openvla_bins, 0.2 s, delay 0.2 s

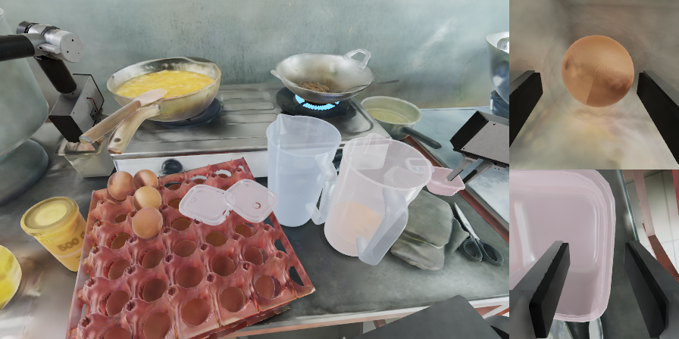R 519 22 615, -18 70 69, 95 30 -5, 28. L -441 -86 695, -10 56 83, 7 83 -55, 51. Base. Head -18 42. Camera 462, 1 -75 -66

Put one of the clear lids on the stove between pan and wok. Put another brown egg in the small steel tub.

130 116 115 126 127 128 255 128 126 125 127 128 129 174 128 128 128 128 128
